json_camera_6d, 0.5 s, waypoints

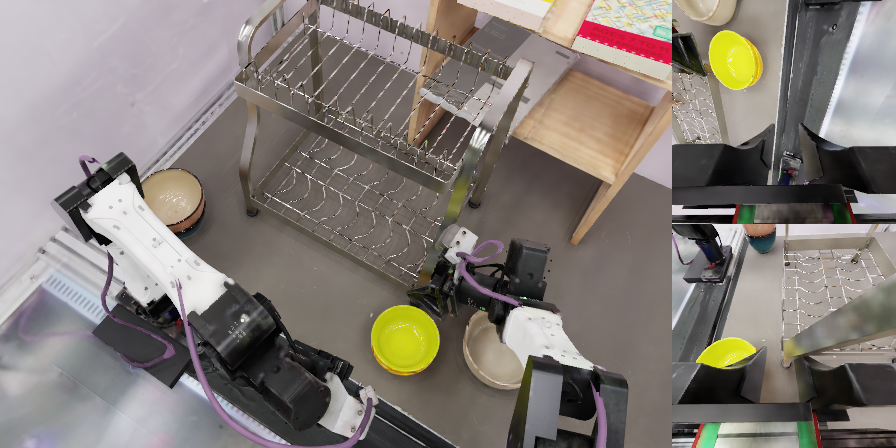R 140 99 960, -82 -25 51, 51 -72 47, 42. L -29 230 822, 51 40 76, -41 89 -19, 35. Camera 984, 0 -51 -86
{"right": {"position": [0.140, 0.099, 0.960], "rotation": [-0.250, -0.649, -0.719, 0.510, -0.719, 0.472], "gripper": 0.042}, "left": {"position": [-0.029, 0.230, 0.822], "rotation": [0.756, 0.211, -0.619, -0.406, 0.894, -0.191], "gripper": 0.035}}

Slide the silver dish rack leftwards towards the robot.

{"right": {"position": [0.141, 0.090, 0.962], "rotation": [-0.255, -0.632, -0.732, 0.525, -0.726, 0.444], "gripper": 0.042}, "left": {"position": [-0.073, 0.251, 0.818], "rotation": [0.672, 0.266, -0.691, -0.514, 0.839, -0.177], "gripper": 0.036}}
